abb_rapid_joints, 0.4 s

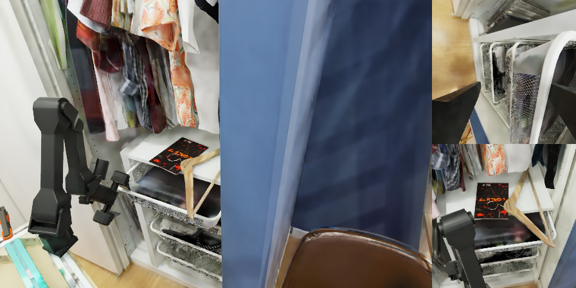R joints 15 121 14 51 9 -78, 274 45 -94, 57 -1 -82, 82 1 57, 86. Camera -246 -594 674, 74 35 -57, 41 -91 -2
MoveAbsJ [15.4,121.3,14.5,50.7,9.4,-77.6], vmax, fine, tool0;
g_MoveTo 86.0;

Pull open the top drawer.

MoveAbsJ [16.9,117.3,11.5,46.0,9.4,-75.8], vmax, fine, tool0;
g_MoveTo 85.5;
